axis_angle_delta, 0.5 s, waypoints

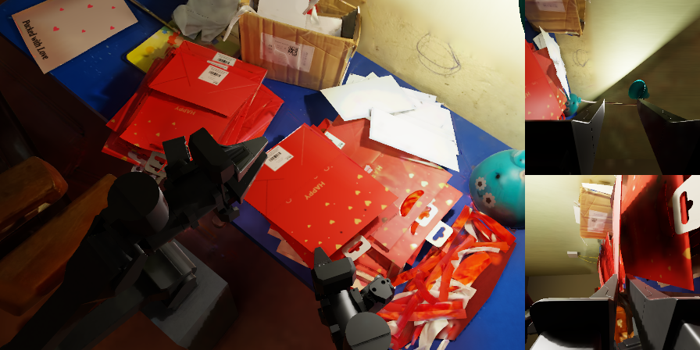R 187 48 123, 56 79 -25, -6 -26 -96, 6. L 201 186 310, 98 -22 -1, 1 0 100, 39. Camera -23 1 875, 32 26 -91, 63 -78 0

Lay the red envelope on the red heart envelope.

right position: 2.8 0.1 5.4; rotation: 0.55 -0.25 -0.80 6.5; gripper: 0.0
left position: 0.0 0.0 0.0; rotation: -0.03 0.80 -0.59 0.1; gripper: 4.0
